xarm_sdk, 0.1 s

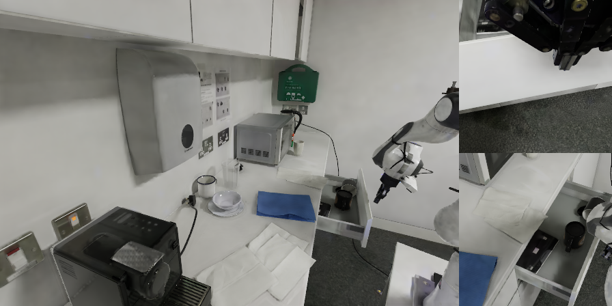R 284 -475 -67, 23 4 -97, 9 -100 -2, 1. Camera 226 789 591, 60 -71 -36, -76 -64 -1
arm.set_servo_cartesian([284.3, -475.4, -66.8, -178.9, -13.6, 4.7])
arm.set_gripper_position(10)

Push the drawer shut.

arm.set_servo_cartesian([292.9, -475.2, -90.6, -179.5, -14.7, 4.5])
arm.set_gripper_position(11)
